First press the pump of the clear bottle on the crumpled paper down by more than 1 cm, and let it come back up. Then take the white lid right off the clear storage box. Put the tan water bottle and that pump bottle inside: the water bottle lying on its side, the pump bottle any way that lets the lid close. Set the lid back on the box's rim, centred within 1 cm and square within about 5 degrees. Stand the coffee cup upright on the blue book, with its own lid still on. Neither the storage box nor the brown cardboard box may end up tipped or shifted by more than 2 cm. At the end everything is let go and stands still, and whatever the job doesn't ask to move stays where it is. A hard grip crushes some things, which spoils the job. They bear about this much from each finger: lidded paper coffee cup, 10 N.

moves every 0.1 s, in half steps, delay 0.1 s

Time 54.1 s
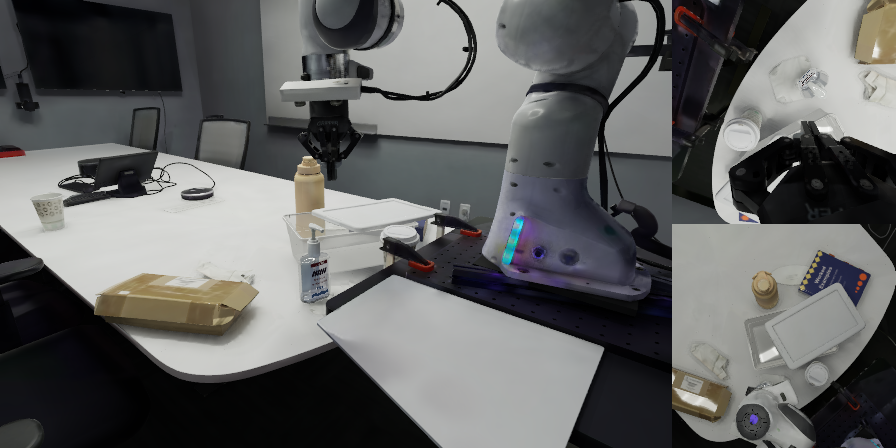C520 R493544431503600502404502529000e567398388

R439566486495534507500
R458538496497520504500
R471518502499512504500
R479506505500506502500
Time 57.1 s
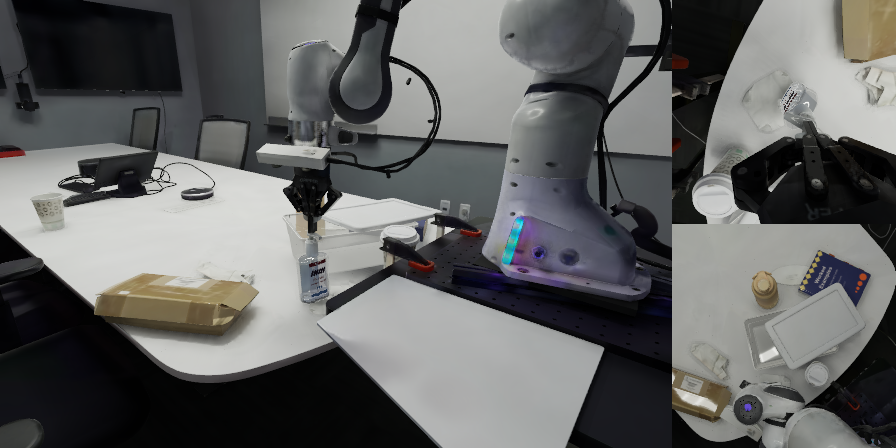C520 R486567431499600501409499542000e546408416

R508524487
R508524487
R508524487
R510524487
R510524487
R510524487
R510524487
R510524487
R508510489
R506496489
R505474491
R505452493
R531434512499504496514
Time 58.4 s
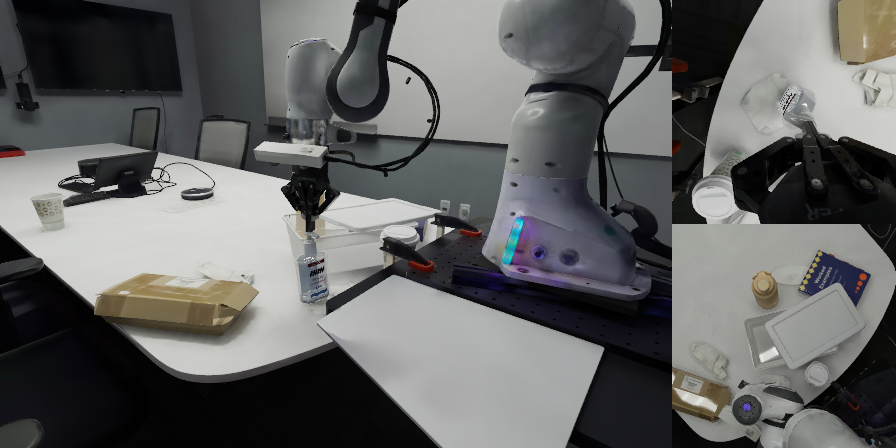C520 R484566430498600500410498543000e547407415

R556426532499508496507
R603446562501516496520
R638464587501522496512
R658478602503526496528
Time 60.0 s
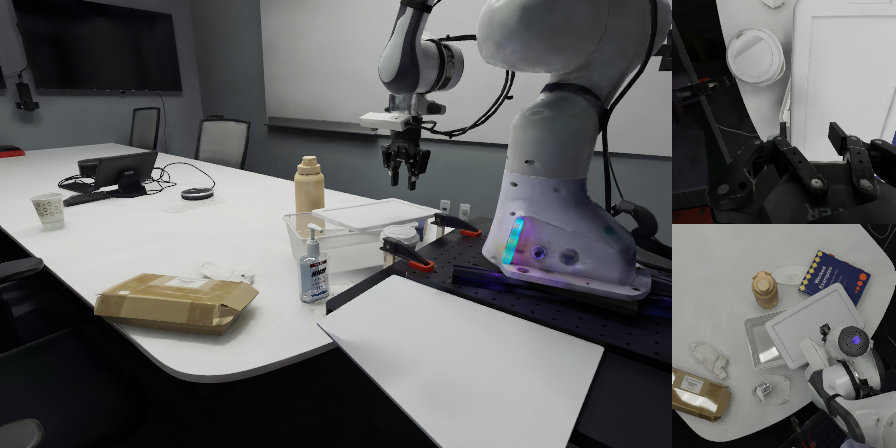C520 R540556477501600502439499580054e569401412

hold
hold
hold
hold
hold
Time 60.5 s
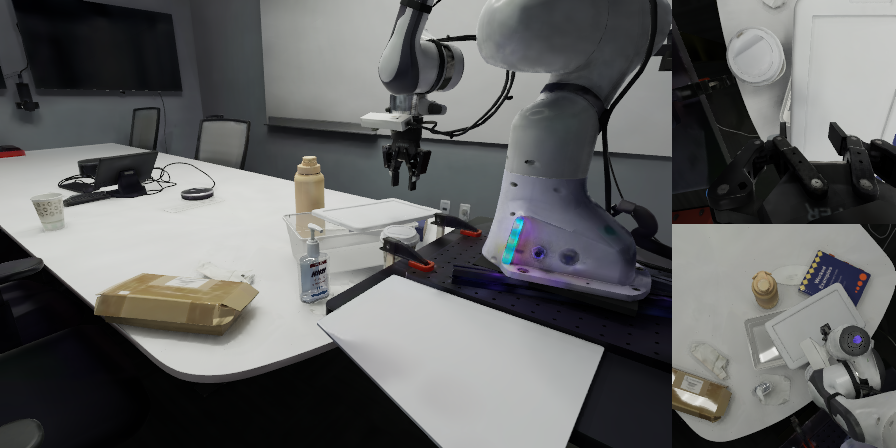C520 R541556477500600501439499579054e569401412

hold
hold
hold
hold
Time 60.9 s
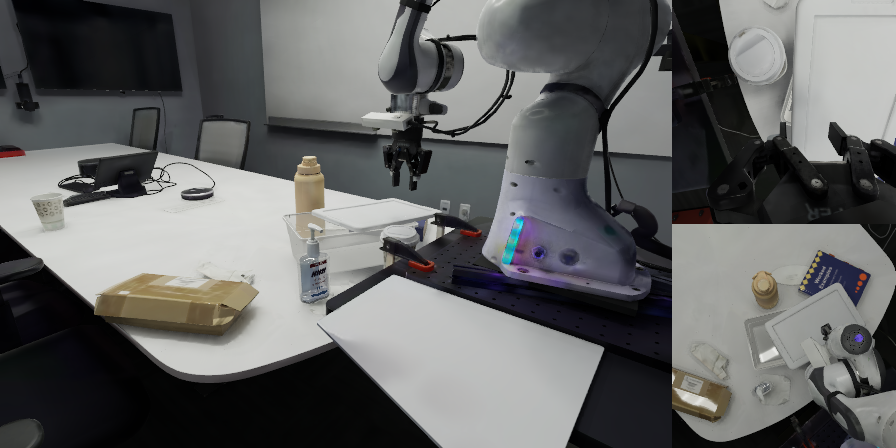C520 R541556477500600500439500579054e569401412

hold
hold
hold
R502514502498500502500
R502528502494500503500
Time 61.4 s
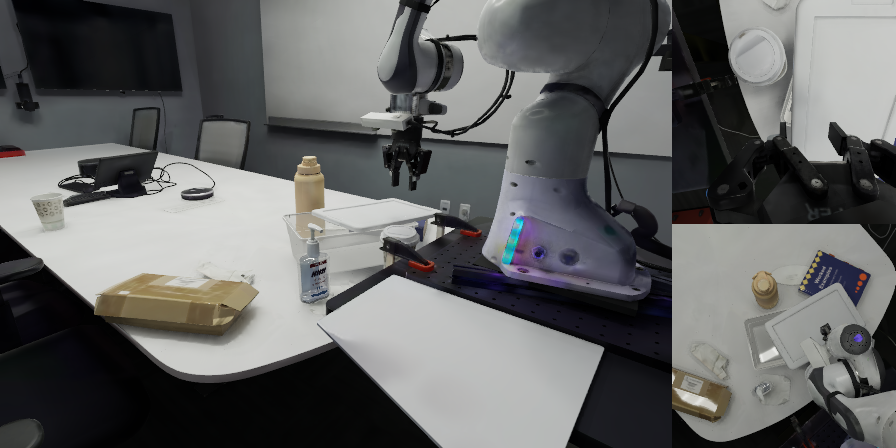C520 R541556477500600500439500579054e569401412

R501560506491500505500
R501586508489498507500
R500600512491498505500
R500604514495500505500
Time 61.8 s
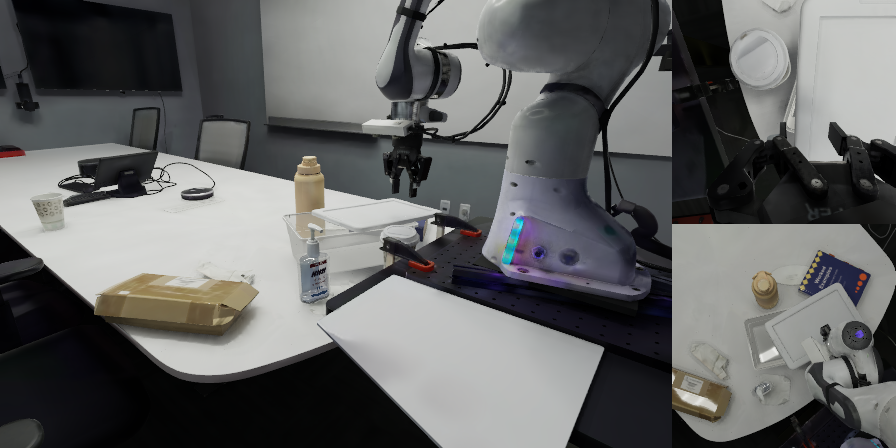C520 R541562476499600495438503579054e568404418

R500586514
R498566514
R498544514
R498530512
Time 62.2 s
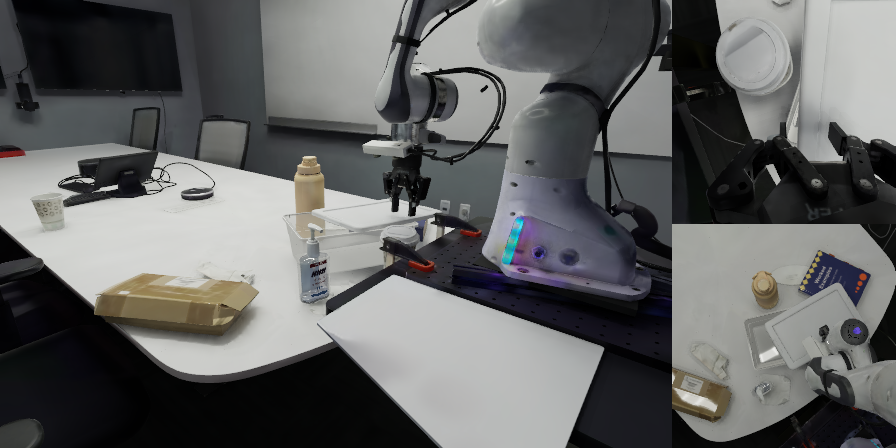C520 R541574477498600492439505579054e565410431

R498518512
R499510510
R499506508
R499504508
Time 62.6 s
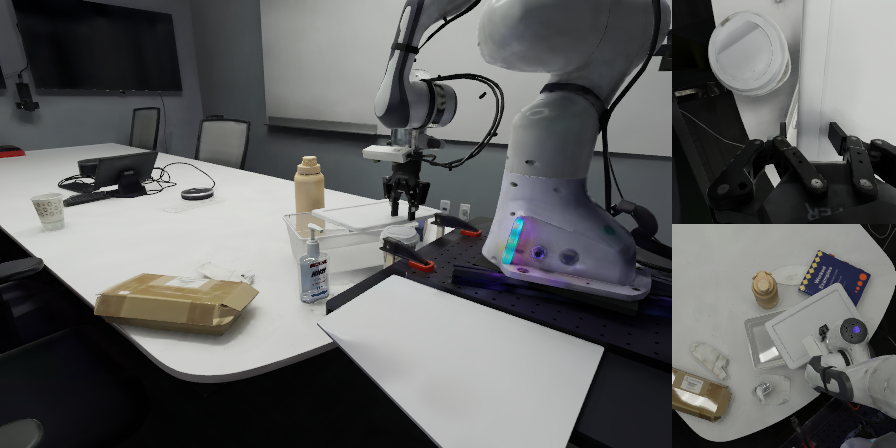C520 R541576477497600492439505579054e565412434

R499504506504498503460
R499504506504498503460
R499506504504498501460
R500504502502500500460
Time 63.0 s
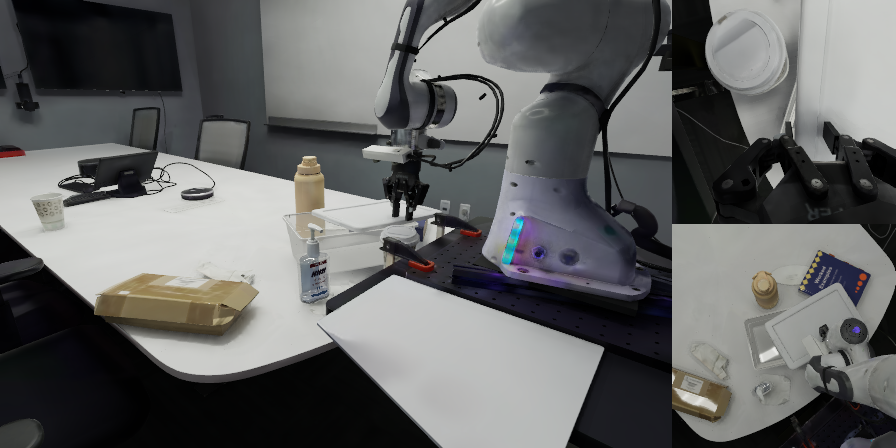C520 R541576478497600493438504579037e565412434

R500502498502500500468
R503502496500500500474
R503490496500500500475
R503480496502500500475
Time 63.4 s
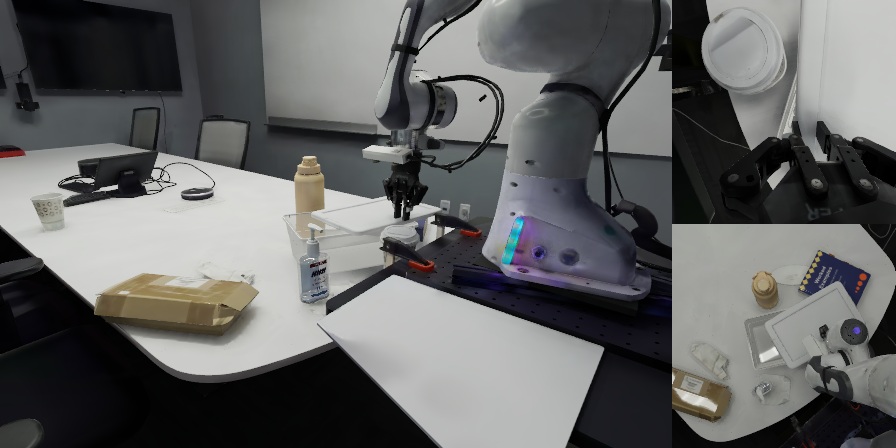C520 R541576479497600494438503579026e564412434

R503460496504500497490
R502440498509500495490
R503424496511500493490
R499414494511502493490
R498428488507504495490
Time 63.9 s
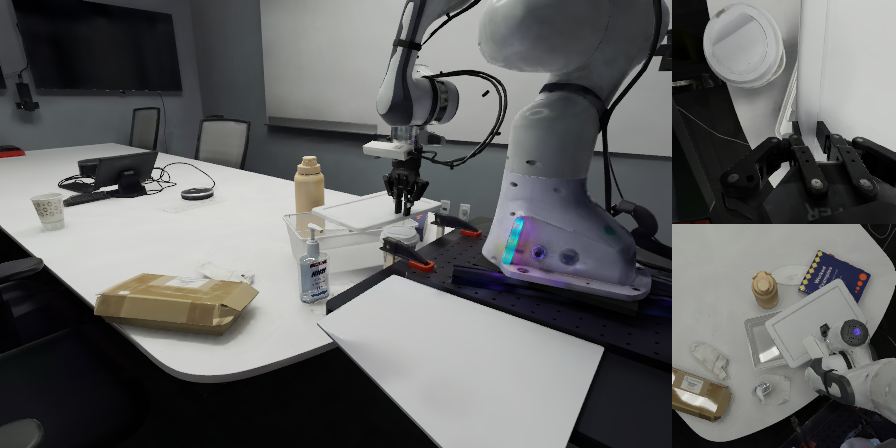C520 R541573480498600497437501578026e565410431

R498446484504504497490
R502462484
R504474484
R502478488
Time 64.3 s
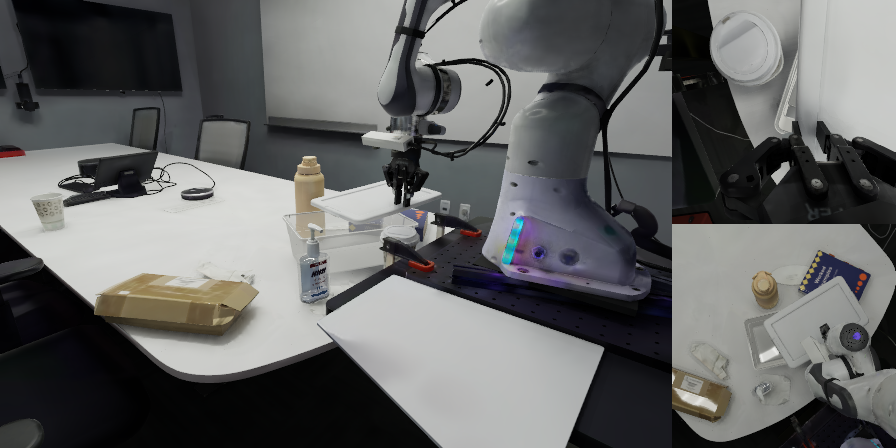C520 R541567480498600500437499577026e565407425

R499478490
R499480492
R499482494
R501490496
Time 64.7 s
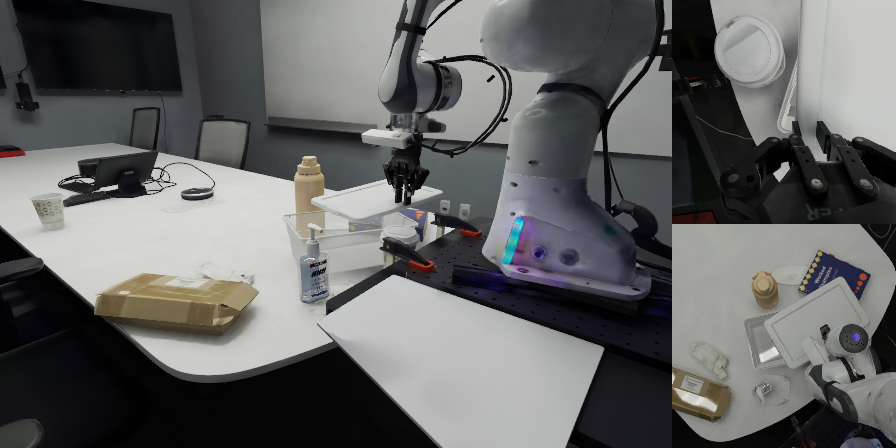C520 R541565479499600500438499578026e566406422

R502496498
hold
R500504500
R500504502
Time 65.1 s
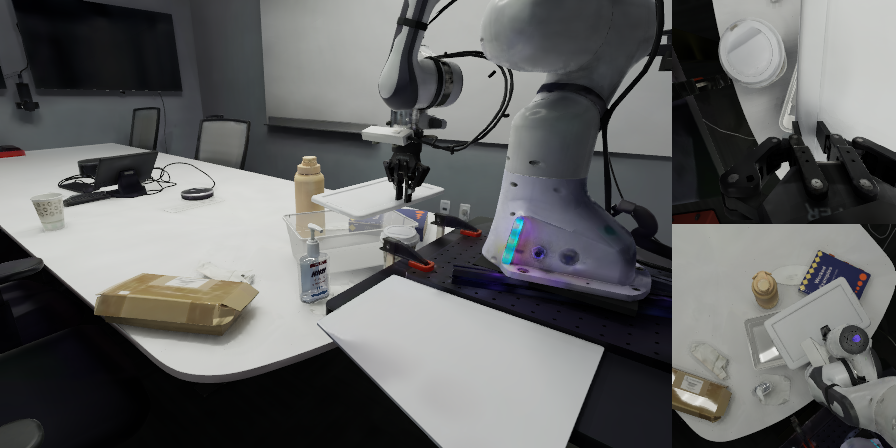C520 R541564478500600500438499579026e566405420

R500504502
R500504502
R500504502
R500504502
R500504502
R500504502
R499486504498504500490
R499468506498510500490
R503420525496528501490
R504376543496544503490
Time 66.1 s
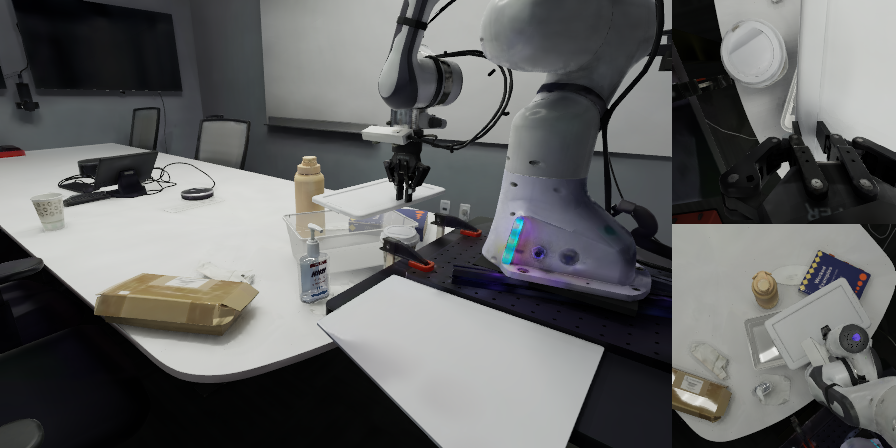C520 R542563478500600499440501580026e567404419

R513360586497566506490
R521362618499580508490
R529406647499586508490
R530452665497588508490
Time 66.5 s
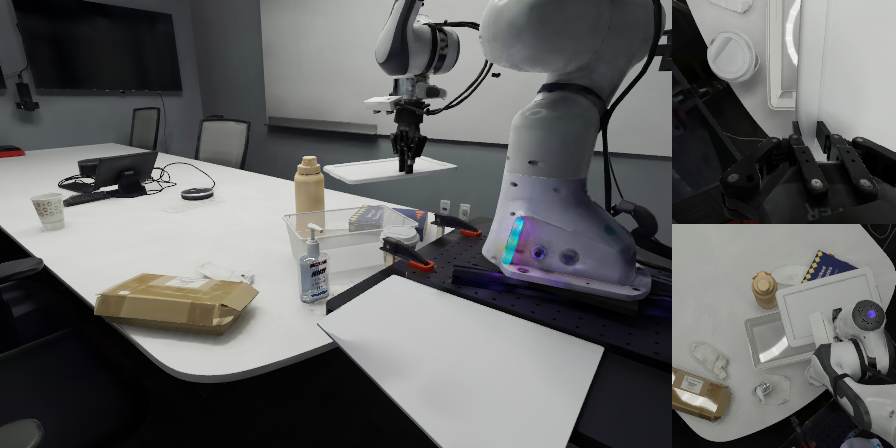C520 R544545491499600498468501595026e570401411

R526516669497584508490
R520568670495580507490
R509628640493564505490
R503668615493548505490
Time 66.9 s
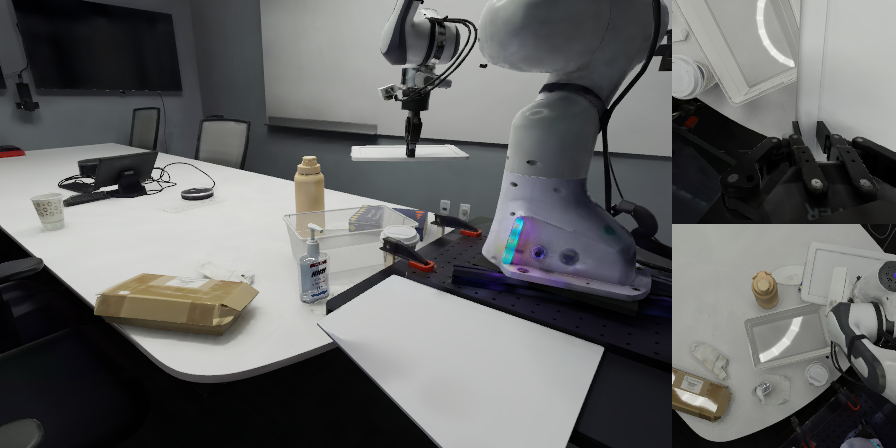C520 R551542513497600500508500600026e570405421

R493690582497530506490
R490698557499518506490
R489674539501510504490
R486650532503506504490
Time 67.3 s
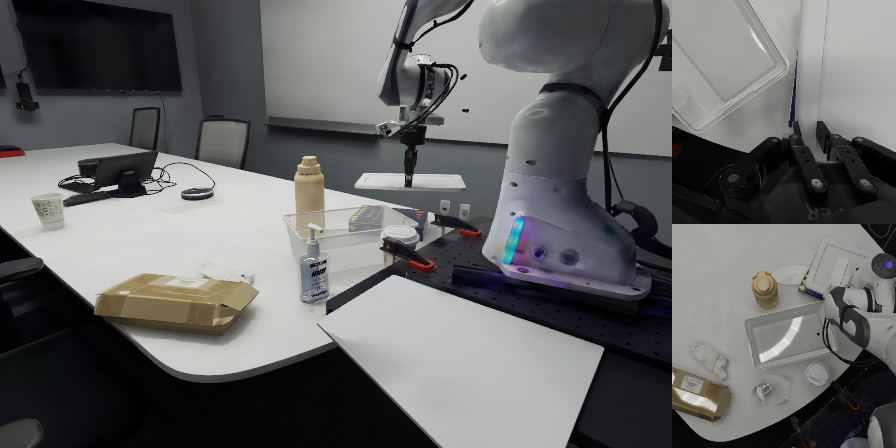C520 R553568522497600497523503597026e565419442

R482620530503504506490
R482602528503504508490
R485576524503504508490
R487558522505502509490
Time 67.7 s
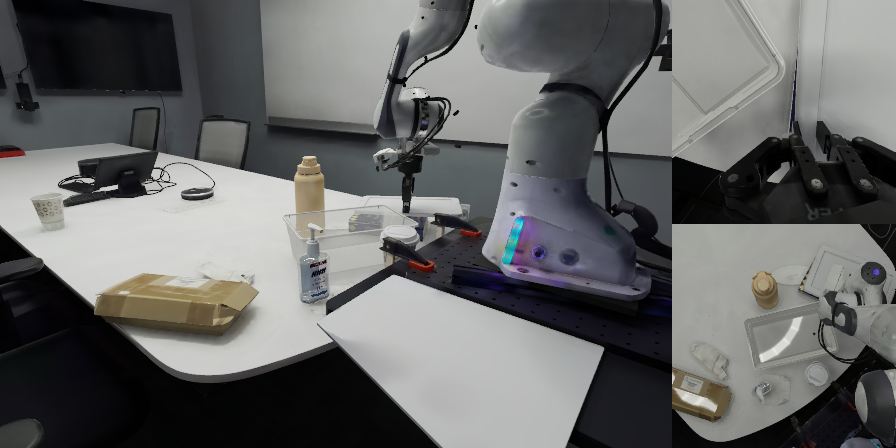C520 R552588523498600497524504597026e563432453

R487540520505502507490
R485528518505500507490
R486518516503500506490
R486512514503500508490
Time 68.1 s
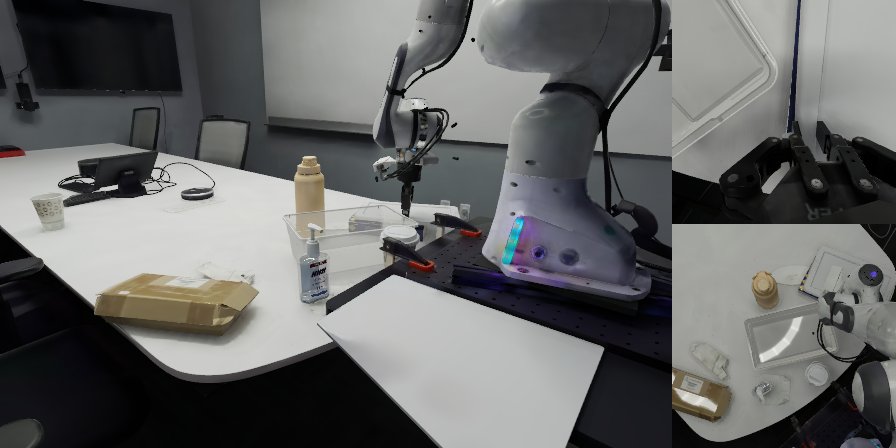C520 R552592524498600498525503597026e562436456

R488510513503500508529
R488510511503502506529
R489508509503502506529
R489508509503502506520
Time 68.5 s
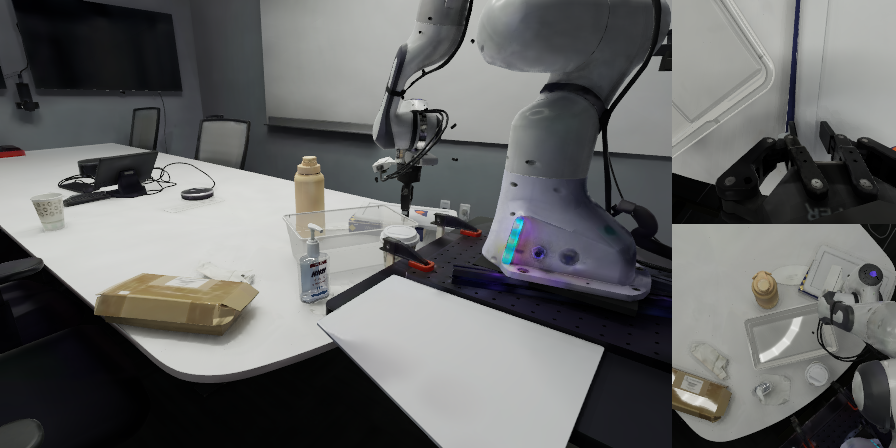C520 R552592525497600498525503597038e562437457

R491508507503500506512
R493508505
R497506504
hold
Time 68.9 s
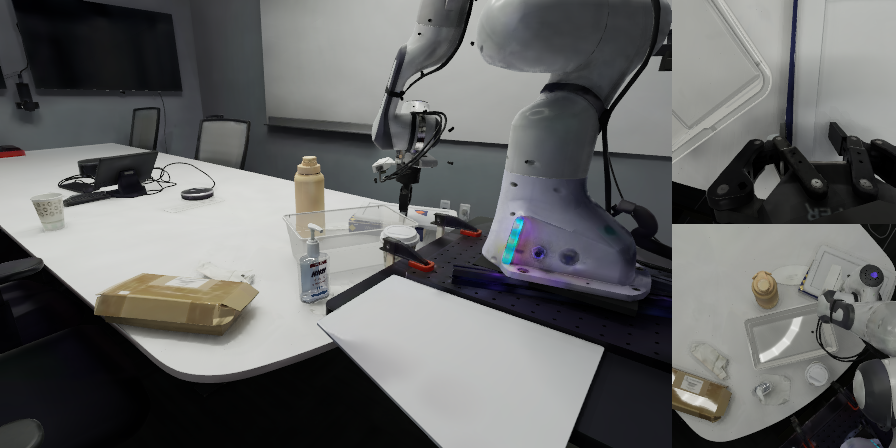C520 R551593526494600499525502597055e563437457

hold
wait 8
R500480498
R500464498498498498500
R489422494497484490500
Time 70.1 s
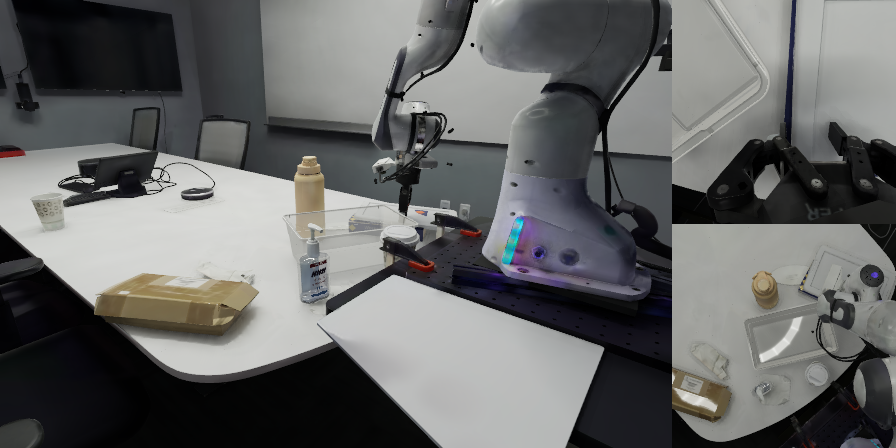C520 R551594526494600500525502597055e563437457

R480382487495470479500
R465346475495450463506
R452322465496436453506
R447314457501430446509
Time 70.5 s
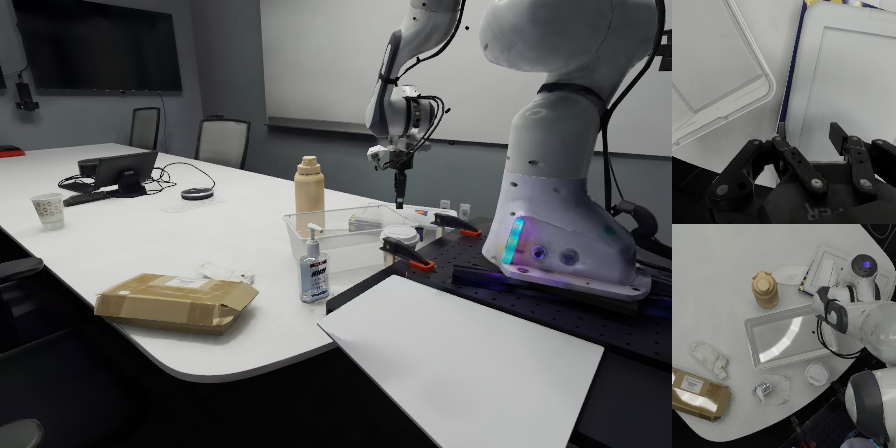C520 R546580528503600499507501600058e557430450

R452314453506428442500
R458322452512428443508
R462330455518428444500
R452354455523428447509
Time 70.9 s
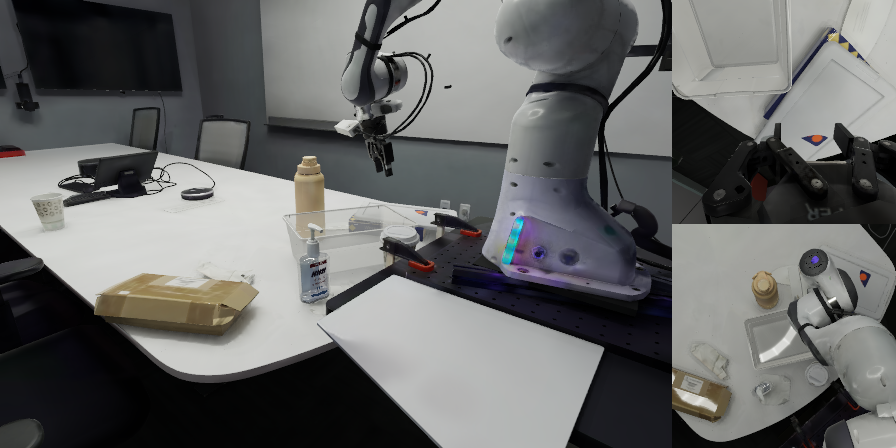C520 R534554525528595510466500594067e549417434

R438374453529428449506
R414410450534428454511
R396438450540428459506
R380470450545428464512
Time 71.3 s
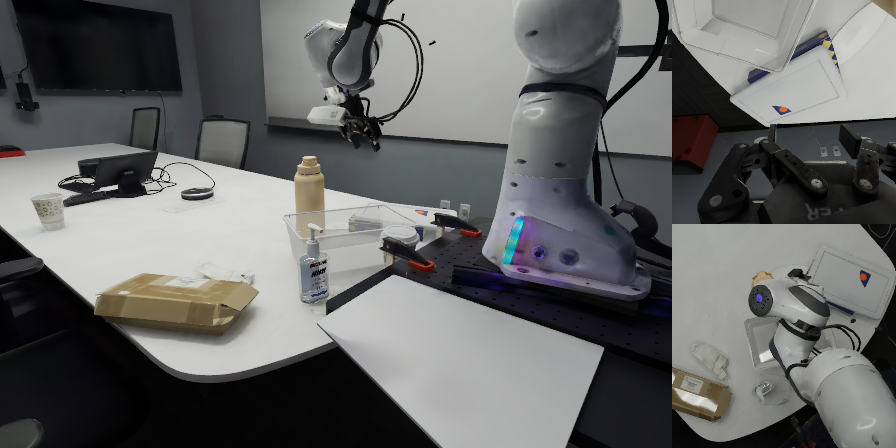C520 R519537519541583538431501572079e547410420

R371490452549426468507
R367510456552426475506
R362526461553426479500
R375538471550434485500
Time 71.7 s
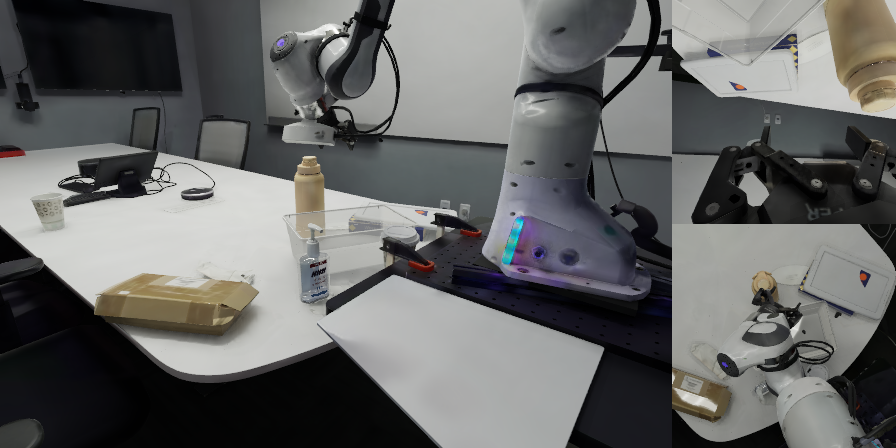C520 R497537511530565570408501539088e541410413

R386544479548440490500
R414536491537454497500
R433524501530466500500
R456504510520480503500
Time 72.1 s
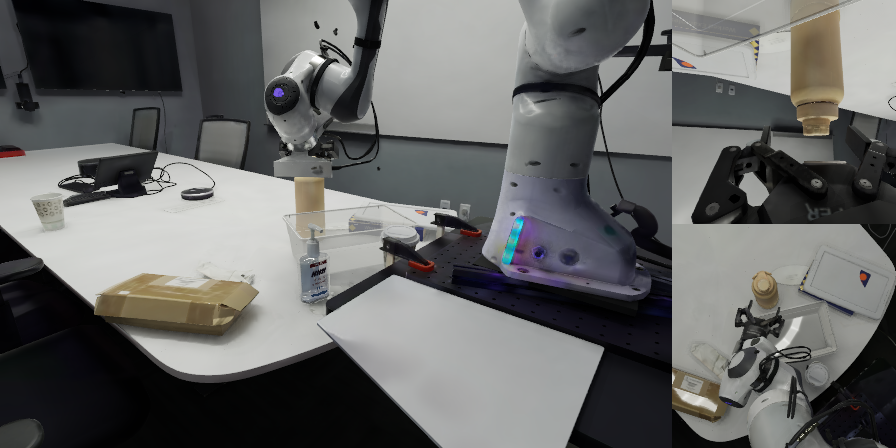C520 R482545505510549587401502510088e531415411

R470492516516490504500
R480484515511494506500
R484484514509494505500
R486486512509494505500
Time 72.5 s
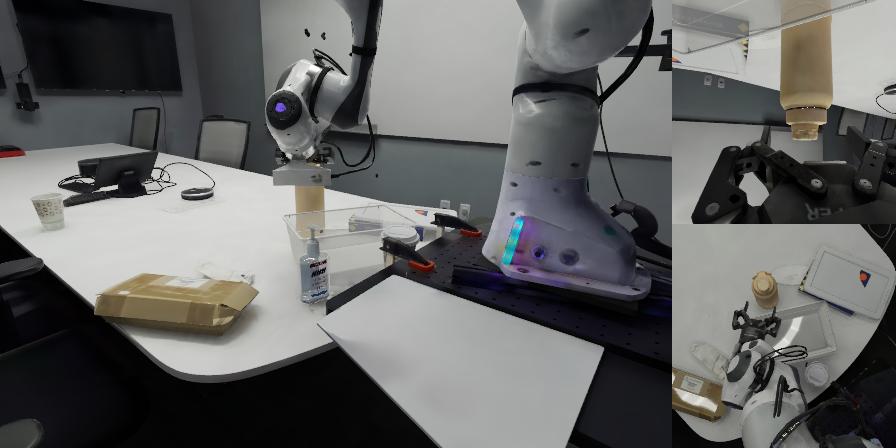C520 R479546505506546589400502506088e528418411

R488486511510496503500
R491490509508498503500
R493494505
R496498503
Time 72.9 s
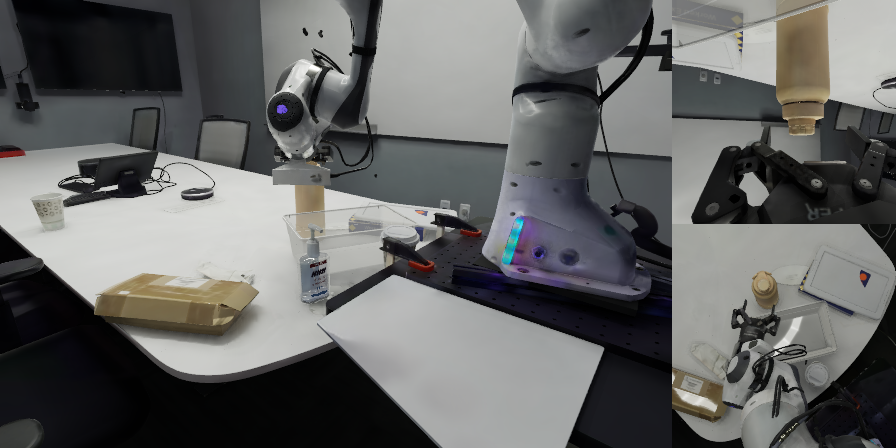C520 R478544506504543590400501504088e528418411

hold
hold
hold
hold
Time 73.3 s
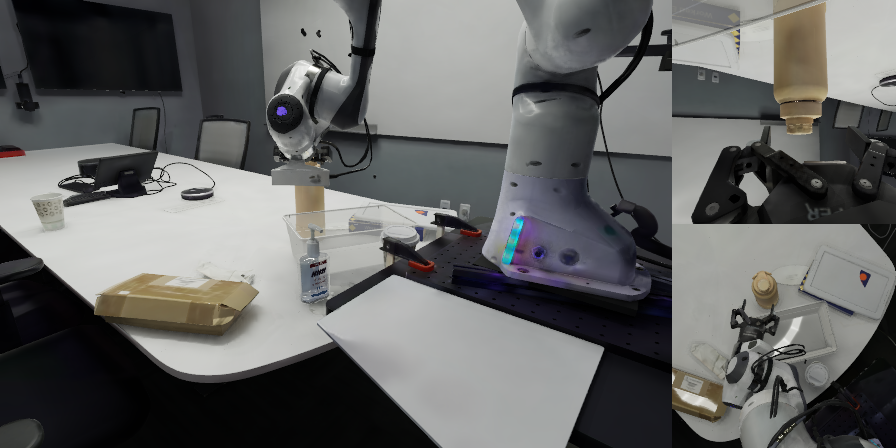C520 R478544506504542591400500504088e527418411

hold
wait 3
R500506512
R501512524
R501526553
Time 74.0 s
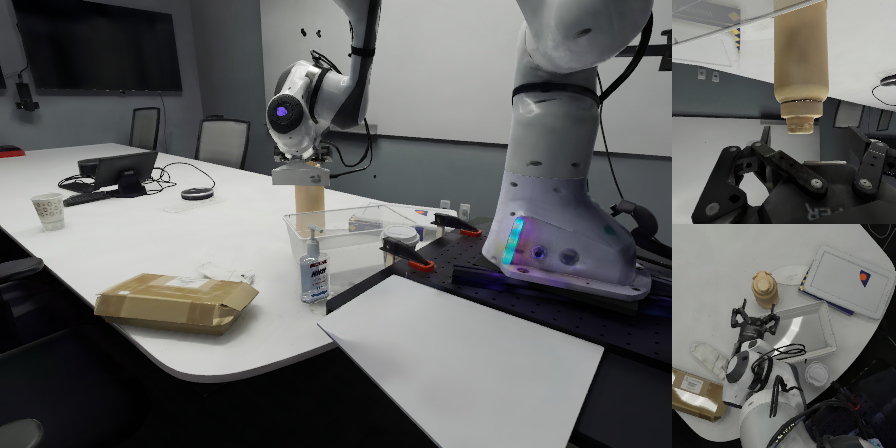C520 R478544507504542591400500504088e527419411

R500540575
R500550589
R501556597
R499552585e487550567
